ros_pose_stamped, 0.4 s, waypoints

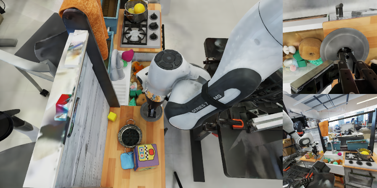R 582 77 65, 9 0 -100, 8 100 0, 13. Camera 600 366 775, 4 -45 -89, -100 -7 0
pose: {position: {x: 0.5823, y: 0.0765, z: 0.0652}, orientation: {x: 0.038, y: 0.998, z: 0.000, w: 0.043}}
gripper: {position: 0.0135}

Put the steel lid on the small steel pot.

pose: {position: {x: 0.6341, y: 0.1482, z: 0.0847}, orientation: {x: 0.243, y: 0.969, z: -0.009, w: 0.041}}
gripper: {position: 0.0004}
